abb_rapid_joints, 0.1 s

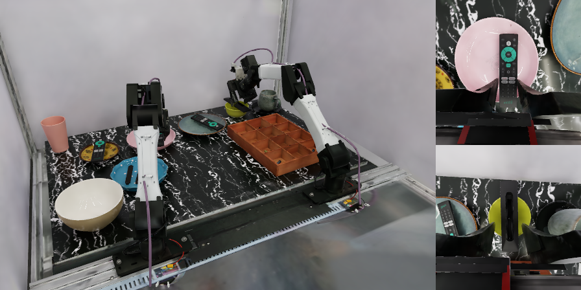R joints -1 145 130 -28 -4 -4, 643 -306 80, 74 6 -68, 8 -100 0, 65. L joints -19 134 109 -27 -2 -3, 543 121 45, 59 -17 -79, -27 -96 0, 44. Camera -633 421 705, 78 -37 -51, -44 -90 0
T_ROB_R: MoveAbsJ [-0.9,145.0,129.9,-27.8,-4.2,-4.0], vmax, fine, tool0;
T_ROB_R: g_MoveTo 64.6;
T_ROB_L: MoveAbsJ [-19.3,134.4,108.7,-26.6,-2.2,-2.9], vmax, fine, tool0;
T_ROB_L: g_MoveTo 43.7;

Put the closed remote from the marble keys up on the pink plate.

T_ROB_R: MoveAbsJ [-1.2,146.0,129.2,-27.1,-4.5,-4.0], vmax, fine, tool0;
T_ROB_L: MoveAbsJ [-18.9,134.0,108.0,-26.1,-1.4,-2.8], vmax, fine, tool0;
T_ROB_L: g_MoveTo 29.1;
